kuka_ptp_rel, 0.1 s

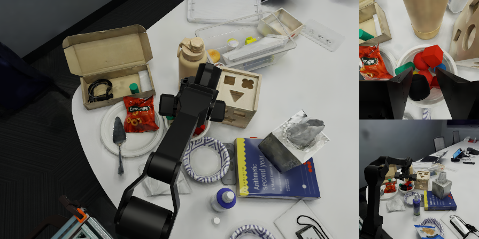R joints 21 116 91 -41 -13 -12, 431 208 118, 28 36 -89, 60 -79 -13, 39. Camera 156 3 761, 32 29 -90, 66 -75 0

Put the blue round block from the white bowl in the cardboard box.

PTP_REL {A1 -2.07, A2 1.05, A3 -0.91, A4 1.38, A5 -1.07, A6 -1.48}
GRIP(40.3)
